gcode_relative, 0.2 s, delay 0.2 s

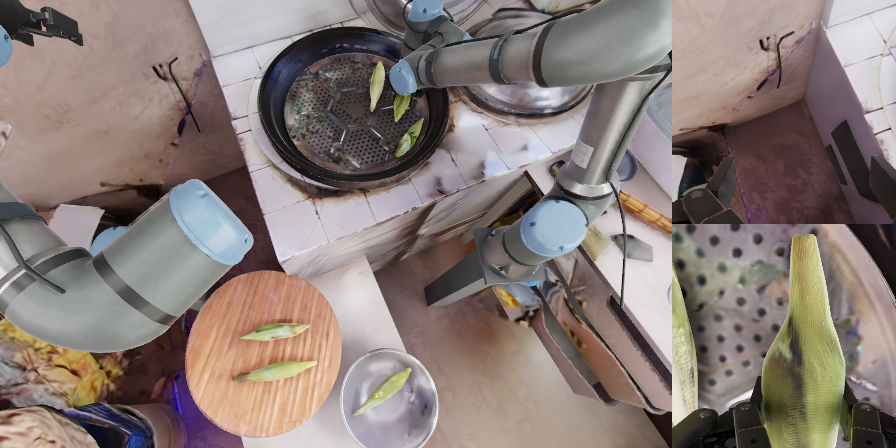R 531 -247 357, 0 0 -100, -37 -93 0, 47. L 373 525 748, 50 0 -87, -3 -100 -2, 88. Camera -230 20 1221, 36 -2 -93, -7 -100 0

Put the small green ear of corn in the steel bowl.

T1 G91 G1 X-49.1 Y59.4 Z21.4 A0.0 B0.0 C9.3 S5.9
